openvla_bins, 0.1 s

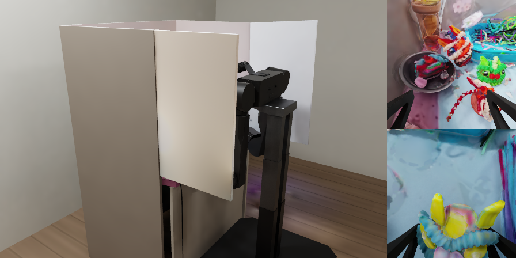R 52 44 2083, -50 69 52, 46 -30 84, 81. L -179 73 1781, -74 17 65, 60 -29 75, 99. Camera 798, 0 -94 -34

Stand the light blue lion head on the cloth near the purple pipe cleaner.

130 128 129 129 127 127 193 128 128 128 128 128 128 252
